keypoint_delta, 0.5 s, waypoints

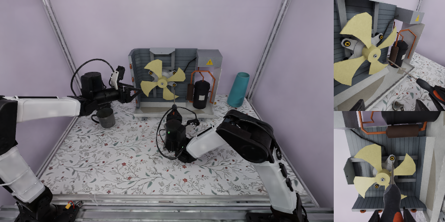R 31 494 572, 8 -2 100, -3 100 2, 28. L -152 391 624, 77 16 61, 63 -17 -75, 60. Camera 661, -1 64 77, 100 1 0

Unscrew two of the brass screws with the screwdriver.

R500502500497530501499474500 L496488516501522488500495502
